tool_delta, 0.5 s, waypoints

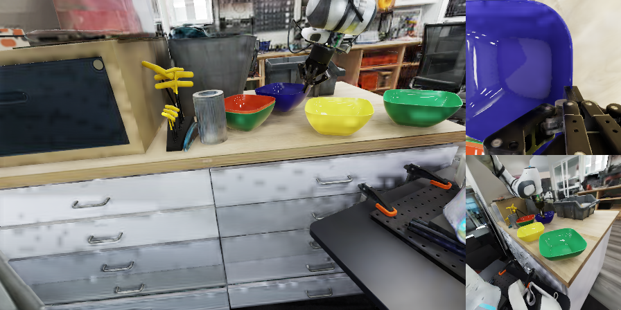R 264 210 886, -28 93 24, 69 37 -63, 3. Camera 311, -4 47 88, 100 8 0

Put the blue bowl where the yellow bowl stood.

R490507481499503506497
